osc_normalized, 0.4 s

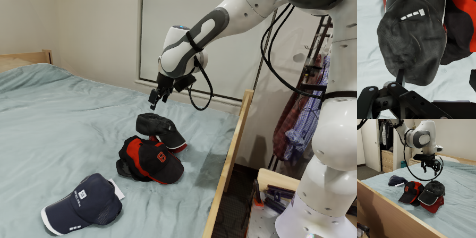R 618 -221 242, 28 -11 -95, 5 99 -10, 87. Camera 193 529 578, 36 -84 -42, -90 -43 10

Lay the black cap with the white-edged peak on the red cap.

[0.000, 0.003, 0.001, 0.004, 0.005, -0.003, -0.99]
